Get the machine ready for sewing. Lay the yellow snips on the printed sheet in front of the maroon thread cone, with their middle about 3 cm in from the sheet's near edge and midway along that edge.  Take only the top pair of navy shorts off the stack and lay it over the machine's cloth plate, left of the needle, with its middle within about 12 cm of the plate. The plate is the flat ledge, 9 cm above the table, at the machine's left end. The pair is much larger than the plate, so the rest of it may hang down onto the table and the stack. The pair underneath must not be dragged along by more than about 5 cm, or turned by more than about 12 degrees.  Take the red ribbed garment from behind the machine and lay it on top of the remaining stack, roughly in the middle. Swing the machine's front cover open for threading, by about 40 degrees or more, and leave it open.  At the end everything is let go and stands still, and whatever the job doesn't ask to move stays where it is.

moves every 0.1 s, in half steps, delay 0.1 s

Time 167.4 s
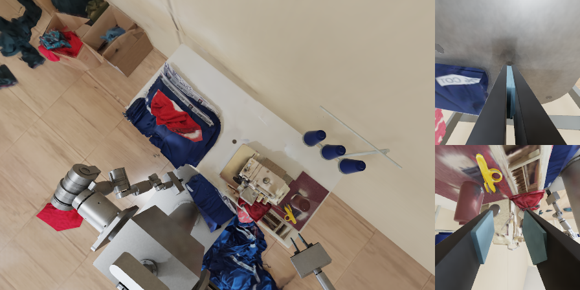C583 R597791172465564568411499455034e578754080 L440912234528595509441510580000e387788226

L494500503500498502500
L496500504
L496500504
L496500504
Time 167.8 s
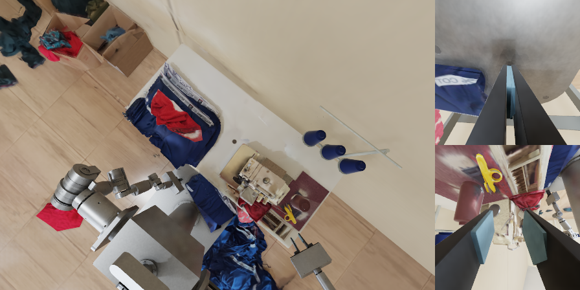C583 R597791172465564568411499455034e578754080 L439912235527596510440509580000e386788226

L496500504
L496500504
L496502504
L496502504498500502500
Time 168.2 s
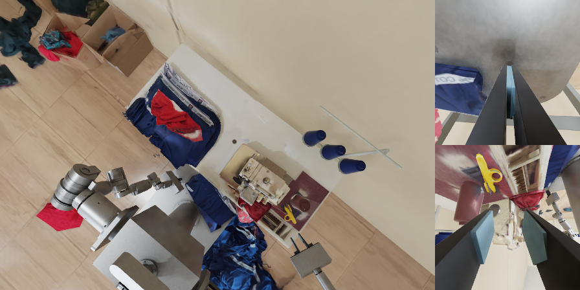C583 R597791172465564568411499455034e578754080 L438912235527596509440510579000e385788226

L494500503
L496500504
L496500504
L496500504500498500500
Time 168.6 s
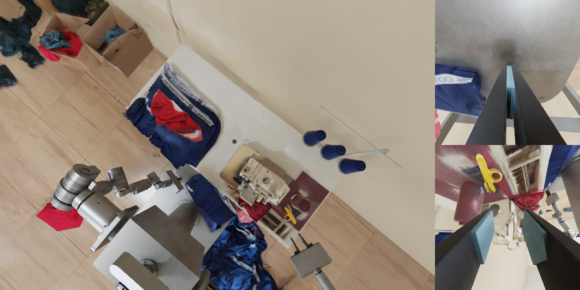C583 R597791172465564568411499455034e578754080 L438912236527596509440510579000e384788227

hold
hold
hold
hold
R491500491500500500536 L498494502500500500540
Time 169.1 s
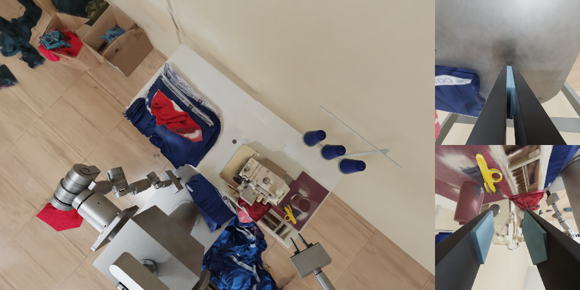C583 R597791172465564568411499455034e577754079 L437912236527596509439510579000e383788227

R483502483500500500536 L498486502500500500540
R480506478500500500522 L496484502500500500532
R482504480 L496486502500500500513
R482504480 L496486502
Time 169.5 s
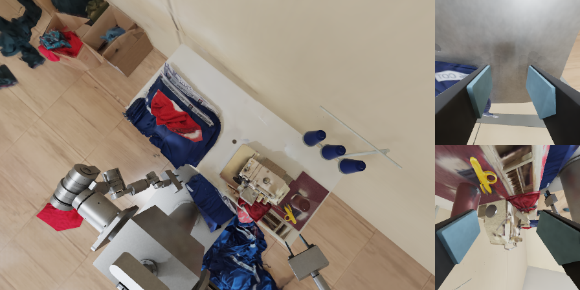C583 R593792168466564568411500455069e575754075 L437909237527596509440510579043e379788225

R480504480 L498484504
R480504480 L496484504
R480504480498500500500 L496484504
R480504480 L496486504
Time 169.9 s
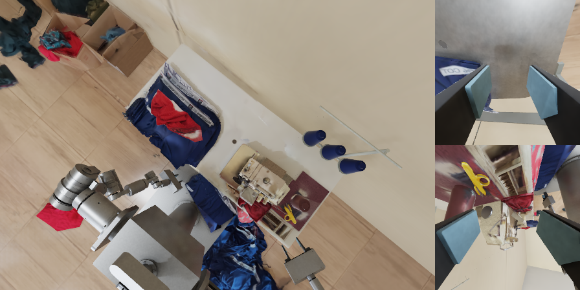C583 R590792165465564568411500455069e571753071 L437906237527596509440510579044e376788223

R480506478 L498486504
R480506478 L496484504
R483504483 L498486504
R483504485 L497488510
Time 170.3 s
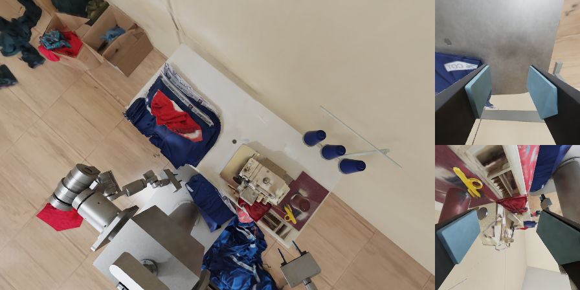C583 R586793161466565568410499455069e568752066 L436902238527596508440510579044e373787222

R481504482498500500500 L499484518500504498500
R480504480 L496482522
R478504480 L496484522502504498500
R478504478 L498484520502504496500
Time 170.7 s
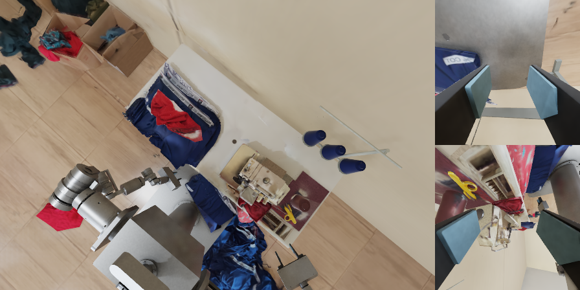C583 R582793157466565568411499455069e564751062 L436899242528596508441510580044e369787223

R480506478 L496484520500504496500
R480506480 L496484522500504498500
R483504485 L497486518
R483506485498500500500 L499494508
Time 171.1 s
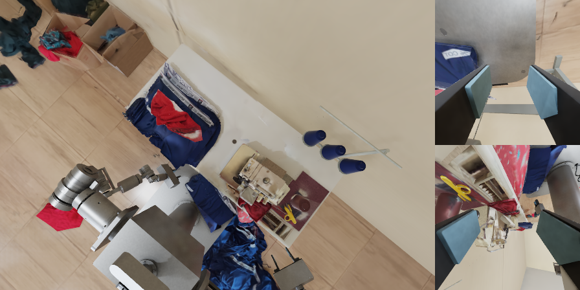C583 R578794153466565567411499455069e560750058 L435896246530595508443511582044e366787225

R481510484 L500498502
R479512484 L500500502
R477512484
R477512484
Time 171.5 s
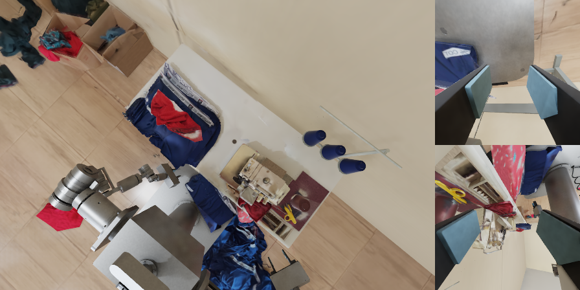C583 R574796150466566567411499455069e556750055 L435895246530595508444511582044e365787225

R479512484498500500500
R479512482
R483510487
R485514491498500500500
